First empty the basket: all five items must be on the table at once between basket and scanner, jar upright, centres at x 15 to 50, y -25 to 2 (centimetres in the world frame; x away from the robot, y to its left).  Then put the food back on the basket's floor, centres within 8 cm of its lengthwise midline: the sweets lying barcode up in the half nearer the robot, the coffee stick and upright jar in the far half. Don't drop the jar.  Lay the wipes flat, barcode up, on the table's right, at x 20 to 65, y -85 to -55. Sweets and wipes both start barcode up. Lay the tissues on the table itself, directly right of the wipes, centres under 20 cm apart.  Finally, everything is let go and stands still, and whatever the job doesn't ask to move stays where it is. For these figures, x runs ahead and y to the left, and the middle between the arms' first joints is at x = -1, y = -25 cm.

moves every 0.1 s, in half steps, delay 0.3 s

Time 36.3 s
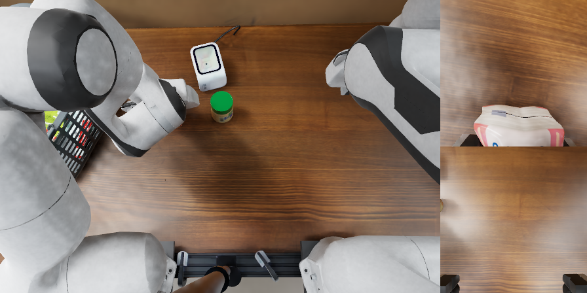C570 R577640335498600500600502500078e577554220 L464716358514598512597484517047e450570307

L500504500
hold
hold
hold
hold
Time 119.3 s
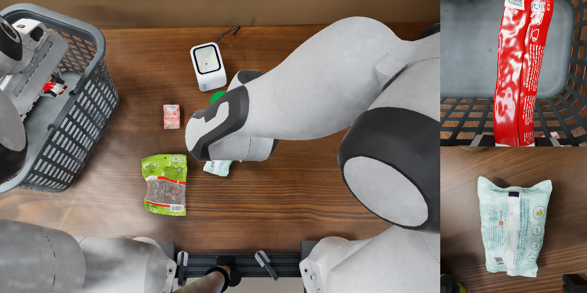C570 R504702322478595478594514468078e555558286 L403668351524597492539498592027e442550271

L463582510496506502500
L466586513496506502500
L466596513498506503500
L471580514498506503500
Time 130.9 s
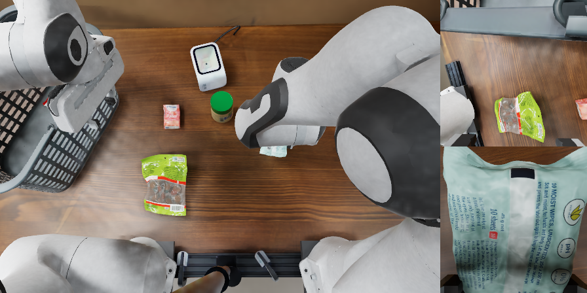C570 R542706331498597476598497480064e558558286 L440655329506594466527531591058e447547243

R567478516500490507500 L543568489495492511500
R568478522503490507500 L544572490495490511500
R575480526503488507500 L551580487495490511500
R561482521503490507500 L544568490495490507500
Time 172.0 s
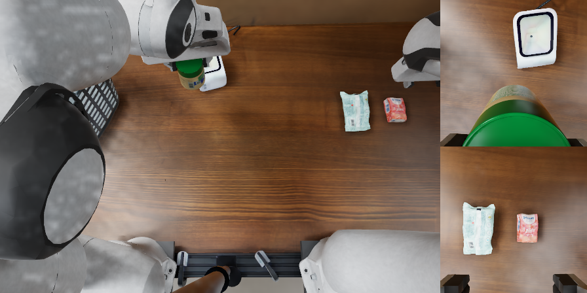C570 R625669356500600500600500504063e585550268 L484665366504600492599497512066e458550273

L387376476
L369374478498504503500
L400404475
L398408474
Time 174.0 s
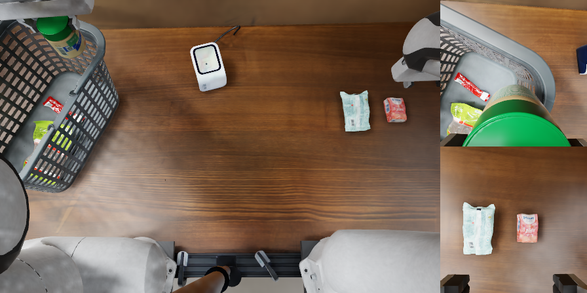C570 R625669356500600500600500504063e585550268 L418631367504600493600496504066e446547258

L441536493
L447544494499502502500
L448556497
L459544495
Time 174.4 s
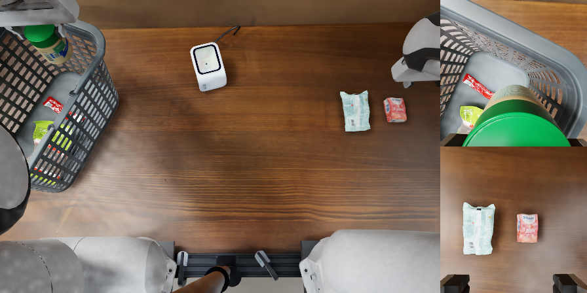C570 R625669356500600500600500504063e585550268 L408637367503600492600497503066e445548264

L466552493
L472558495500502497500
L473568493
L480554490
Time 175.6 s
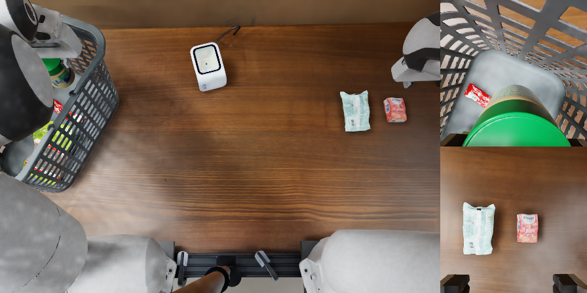C570 R625669356500600500600500504063e585550268 L395670370501599489600499500066e441556286

L503556492
L505552496
L505542496
L505536496
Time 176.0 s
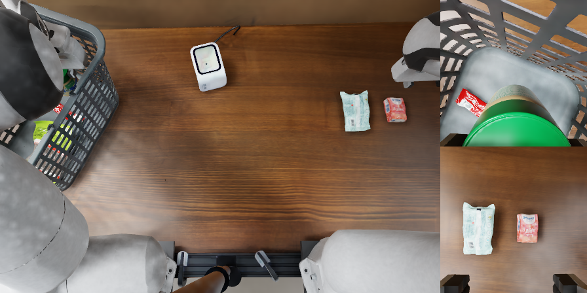C570 R625669356500600500600500504063e585550268 L394682370501599490600499499066e440560293

L503528495
L502522497
L501508498
L503504500
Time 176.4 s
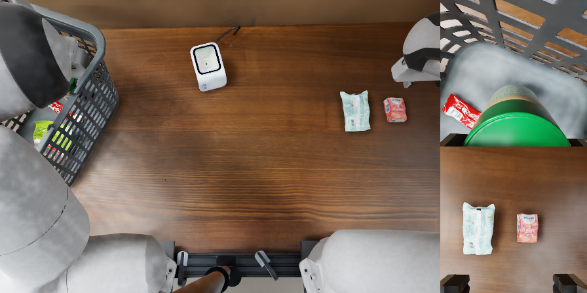C570 R625669356500600500600500504063e585550268 L394691369501599490600499499066e439564298

L502500501
L503498502
L503500502
L503500502
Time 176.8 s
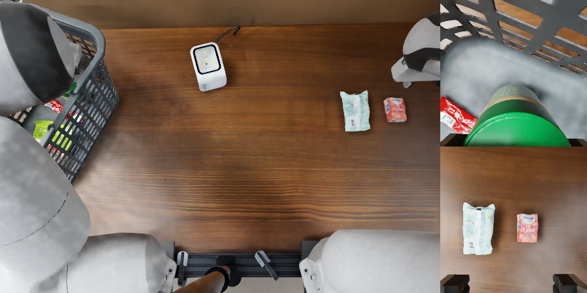C570 R625669356500600500600500504063e585550268 L394696369501599489600499499066e439566301

L502502501
L500496503
L502494501
L502494501
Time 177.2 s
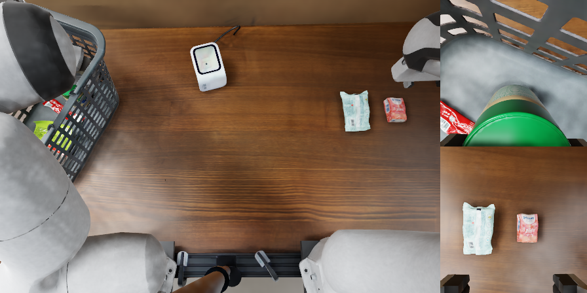C570 R625669356500600500600500504063e585550268 L394699369501599490600499499066e438567302

L502494501
L502494501
L503494500
L503494500
L503494500
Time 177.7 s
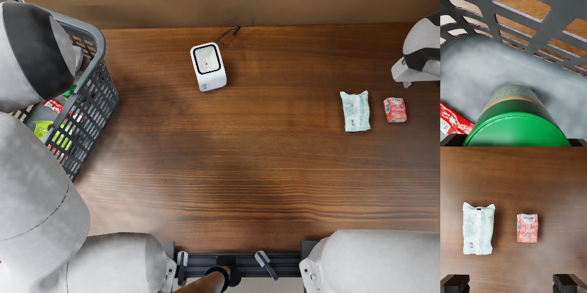C570 R625669356500600500600500504063e585550268 L394699369501599490600499499066e438567302

L504494501
L506494499
L504494498
L504494498
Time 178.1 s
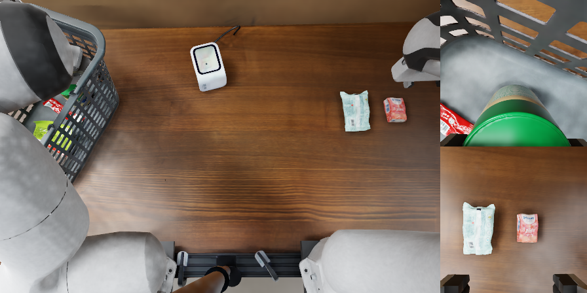C570 R625669356500600500600500504063e585550268 L394699369502600491600497500066e437567302

L502494497
L502494497
L502494497
L502494497500502500514
L502494497500502500513
L502494497500500500510
L501496496
L502498494
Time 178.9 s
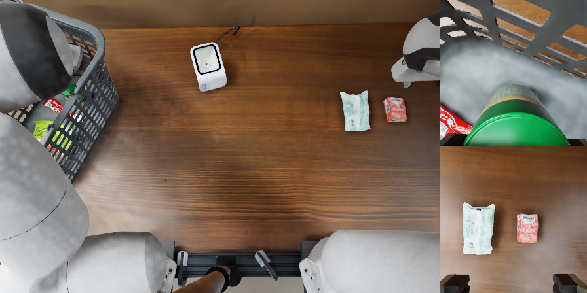C570 R625669356500600500600500504063e585550268 L394699370503600491600497500073e437567302

L502500494
L500478497
L499454502
L494412484
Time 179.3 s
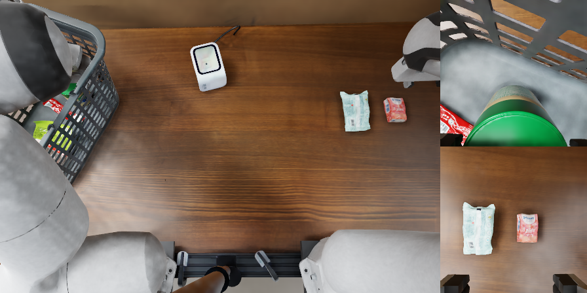C570 R625669356500600500600500504063e585550268 L394698370503600492600497499079e438566301

L490380466
L484358440
L485350421
L488350410
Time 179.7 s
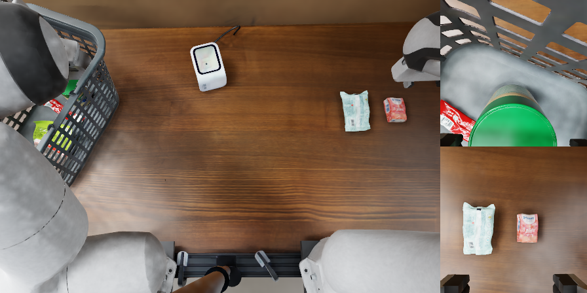C570 R625669356500600500600500504063e585550268 L394692370504600492600496499079e438563297

L491352405
L493356407497496505500
L492358408497496505500
L492376418498496503500
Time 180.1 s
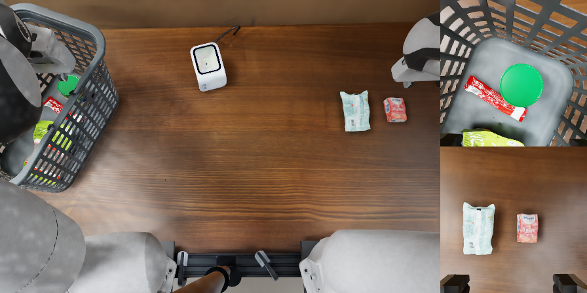C570 R625669356500600500600500504063e585550268 L391671361504600492600496498079e440554280

L489394429498496503500
L492434450497496505500
L492468470497496505500
L494492484495494507500
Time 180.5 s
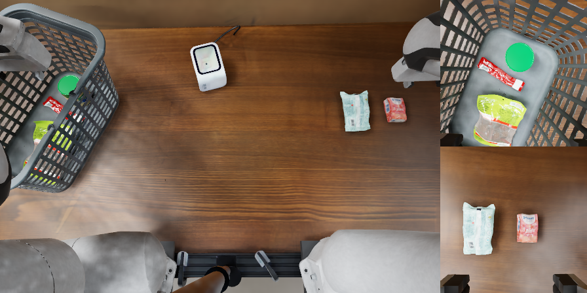C570 R625669356500600500600500504063e585550268 L390650350504600492600495497079e442548261

L493504493494494505500
L492506494494494505500
L490502497494494505500
L491500499494496505500
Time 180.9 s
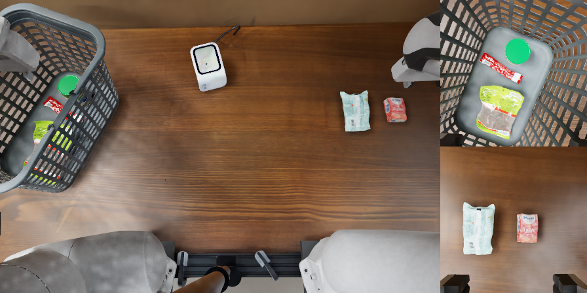C570 R625669356500600500600500504063e585550268 L390644345505600494600495497079e443547252

L493500500
L493500503
L497500505
L495500507
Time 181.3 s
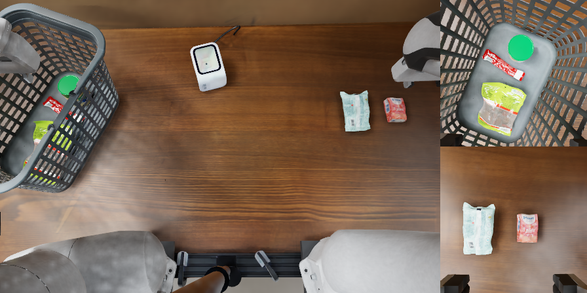C570 R625669356500600500600500504063e585550268 L389644344503600492600497499079e443547252

L495500507
L497500505
L498500503
hold
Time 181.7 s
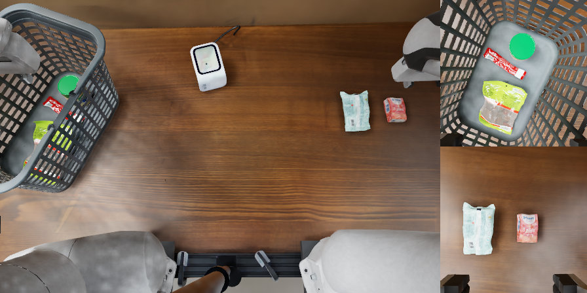C570 R625669356500600500600500504063e585550268 L389644344502600491600498499079e443547252

hold
hold
hold
hold
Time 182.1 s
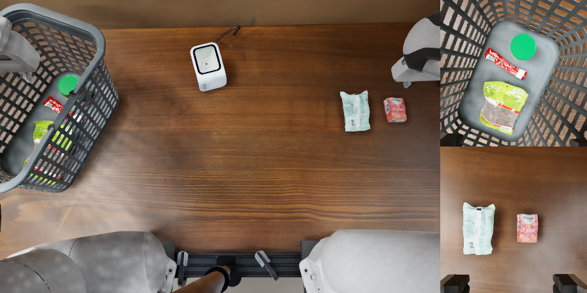C570 R625669356500600500600500504063e585550268 L389644345502600490600498499079e443547253

hold
hold
hold
hold
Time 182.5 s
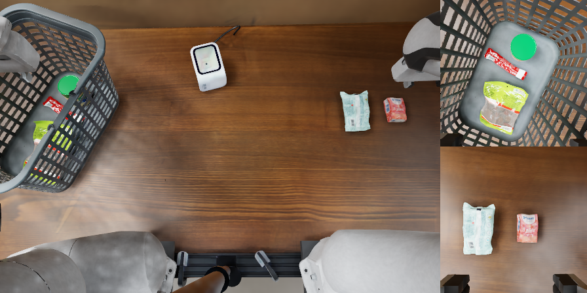C570 R625669356500600500600500504063e585550268 L389644345502599490600498499079e443547253

hold
hold
hold
hold
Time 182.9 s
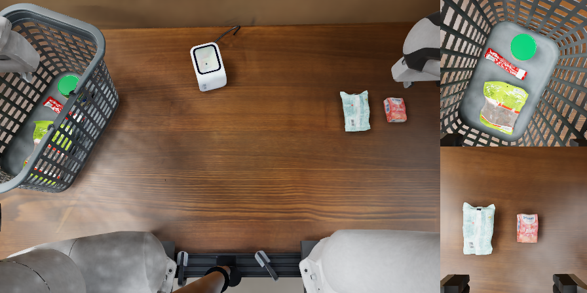C570 R625669356500600500600500504063e585550268 L389644345502599490600498499079e443547253

hold
hold
hold
hold
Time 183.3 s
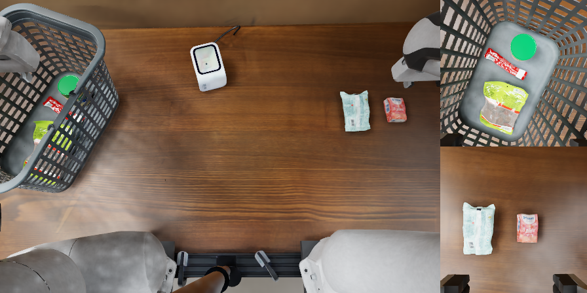C570 R625669356500600500600500504063e585550268 L389644345502599490600498499079e443547253

done
